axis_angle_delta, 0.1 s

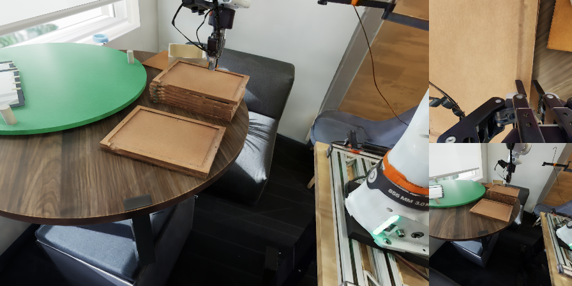R 538 -223 77, -3 29 -96, 7 -95 -29, 14. Camera 295 485 391, 21 -74 -65, -93 -36 12

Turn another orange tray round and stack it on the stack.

position: 0.3 0.6 -0.3; rotation: 0.49 -0.11 -0.87 2.3; gripper: 0.0
